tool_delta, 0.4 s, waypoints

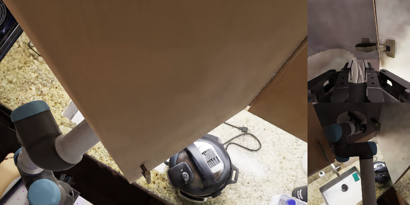R 180 921 420, 90 40 -16, -27 25 -93, 20. Camera 1825, 0 95 30, 100 0 0

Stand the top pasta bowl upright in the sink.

R493500504499497500499
